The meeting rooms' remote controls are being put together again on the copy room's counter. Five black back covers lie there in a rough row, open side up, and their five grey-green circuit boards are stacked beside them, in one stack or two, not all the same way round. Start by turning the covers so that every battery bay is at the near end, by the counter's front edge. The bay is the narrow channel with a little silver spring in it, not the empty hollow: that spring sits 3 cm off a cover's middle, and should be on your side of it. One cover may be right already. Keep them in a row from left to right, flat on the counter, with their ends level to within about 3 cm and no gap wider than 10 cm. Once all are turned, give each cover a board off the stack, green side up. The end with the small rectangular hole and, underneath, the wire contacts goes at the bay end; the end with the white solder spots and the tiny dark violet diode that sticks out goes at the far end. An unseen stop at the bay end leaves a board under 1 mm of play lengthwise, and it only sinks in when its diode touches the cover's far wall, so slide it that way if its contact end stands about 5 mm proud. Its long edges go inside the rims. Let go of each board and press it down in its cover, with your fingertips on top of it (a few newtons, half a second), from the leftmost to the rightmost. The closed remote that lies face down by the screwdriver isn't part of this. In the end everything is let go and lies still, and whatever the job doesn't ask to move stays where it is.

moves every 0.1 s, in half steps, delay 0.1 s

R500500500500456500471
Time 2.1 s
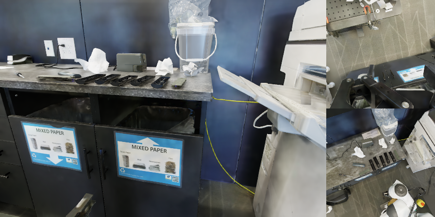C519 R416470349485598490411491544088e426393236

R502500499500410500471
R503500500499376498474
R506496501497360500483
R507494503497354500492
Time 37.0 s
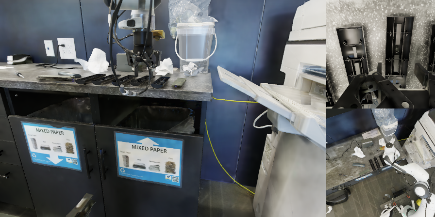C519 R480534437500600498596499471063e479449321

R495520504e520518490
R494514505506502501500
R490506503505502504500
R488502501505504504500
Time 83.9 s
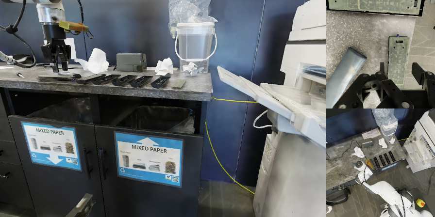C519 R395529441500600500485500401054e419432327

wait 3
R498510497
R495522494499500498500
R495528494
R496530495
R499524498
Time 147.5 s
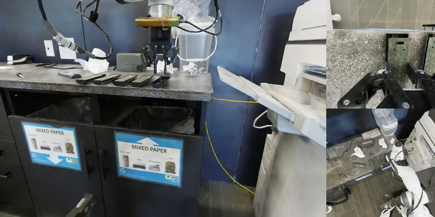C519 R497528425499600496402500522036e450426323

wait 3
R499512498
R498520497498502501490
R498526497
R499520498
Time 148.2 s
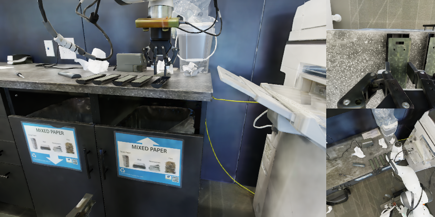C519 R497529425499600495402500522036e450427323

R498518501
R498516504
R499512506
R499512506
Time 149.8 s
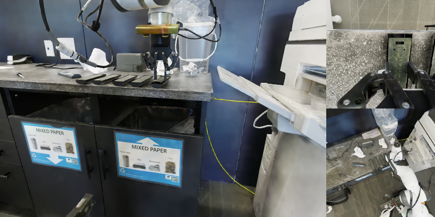C519 R497534426500600494402501522036e450430325

hold
hold
hold
hold
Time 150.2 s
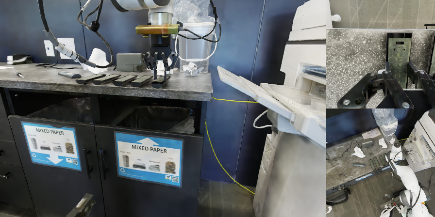C519 R497534426500600495403501523036e450430325

hold
hold
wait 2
R499500498501500502514
R499500498500500500511
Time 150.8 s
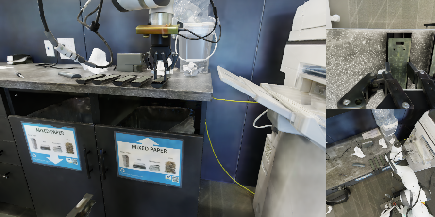C519 R497534427499600495403500523036e450430325

R499500498500500500511
R499500498500500500505
hold
hold
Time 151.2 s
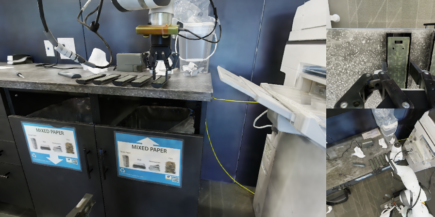C519 R497534427499600495403500523047e450430325

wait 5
R500488500502500499500
R502476503504500499500
R503470508
R501466509506498498500
R503476508504498499462
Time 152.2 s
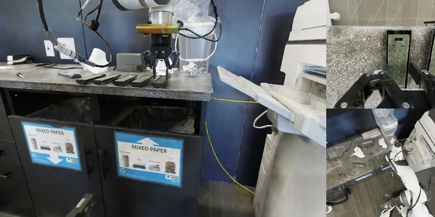C519 R497532428499600497403500523047e450429324

R501488504504498499462
R500504500503498500466
R499516498501498502475
R498514497500498500484
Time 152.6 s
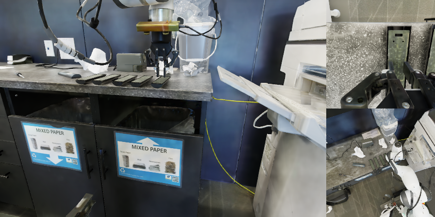C519 R498531429500600499403500523020e450428324

R499516498500498500493
R499516498
R499518498
R498518497
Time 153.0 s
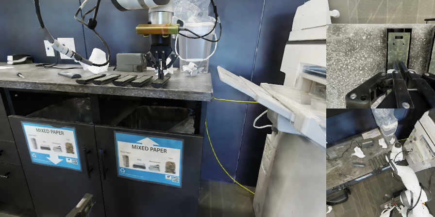C519 R498533428500600499403500523009e450428324

R498518494
R498516494
R498516494
R498516494
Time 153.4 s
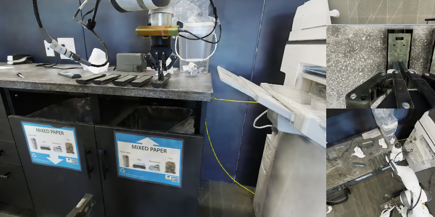C519 R498534428500600500403500523009e450428324

R498516494
R498516494
R498516494
R498516494
R498516494
R498516494
R498516494
R498516494
R498516494
R498516494
R498516494
R498516494
R498480494
R498444494
R494412485
R490386473
R482384441
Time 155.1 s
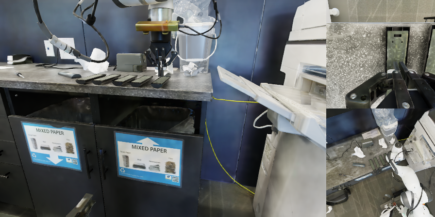C519 R497528429500600501403500523009e450425322

R476392412
R471422388493498497540
R467448376493498497540
R468466380493498497540
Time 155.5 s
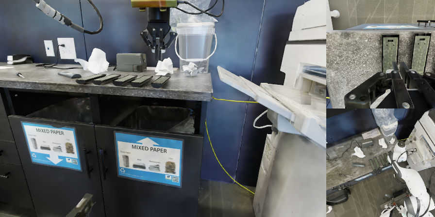C519 R495513421498600502403498524016e447415314

R469482382495498496540
R472490382496498495540
R475492393498498494540
R473492391499498496540
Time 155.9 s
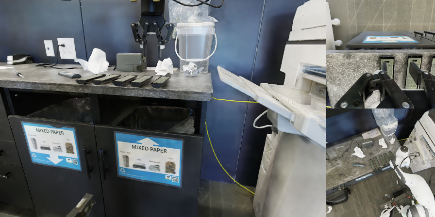C519 R490511407498600500403498523050e444405303

R475490393499500496533
R476488399499500496525
R485488424499500496517
R488488435499500496508
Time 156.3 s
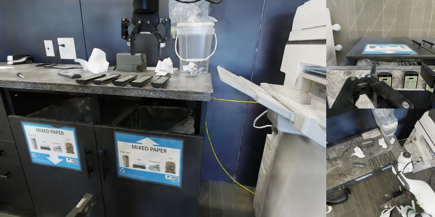C519 R486512394497600500403498522084e443399292

R490488445
R494490450500502493500
R496490456500502493500
R499488464501502494500
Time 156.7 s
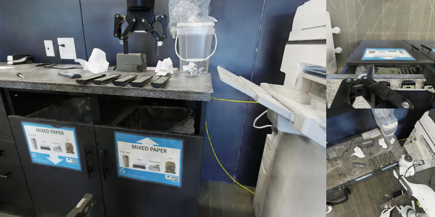C519 R483511387498600499402498522088e442396286

R499488468
R504488478
R505488479
R505490479
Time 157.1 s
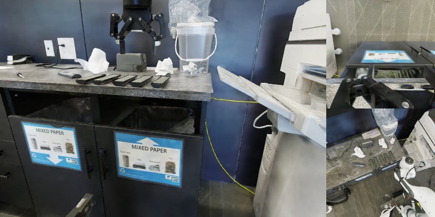C519 R482511383497600500402498522088e441394282

R506490478
R506490481
R507488485
R509488491
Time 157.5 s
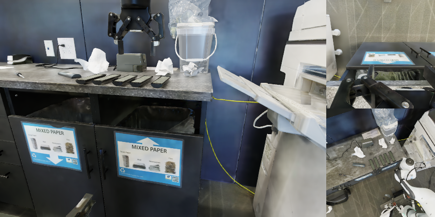C519 R481511381497600500402498522088e441394280

R510488493
R511490495
R512490496498502494500
R508492497
